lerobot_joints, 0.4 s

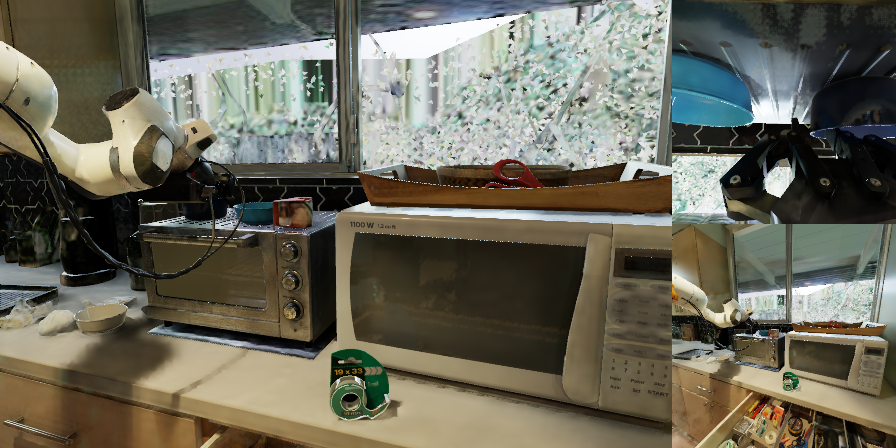R joints 12 22 -3 -92 -8 167 9, 836 141 301, 78 9 -62, -12 99 -1, 37. Camera 40 -600 412, 86 48 -16, 48 -88 -3
{"j1.pos": 11.6, "j2.pos": 21.8, "j3.pos": -2.6, "j4.pos": -91.8, "j5.pos": -8.3, "j6.pos": 167.1, "j7.pos": 9.0, "grip.pos": 42}

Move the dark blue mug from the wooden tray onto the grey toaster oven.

{"j1.pos": 11.6, "j2.pos": 21.1, "j3.pos": -2.5, "j4.pos": -92.3, "j5.pos": -7.7, "j6.pos": 166.9, "j7.pos": 8.7, "grip.pos": 42}
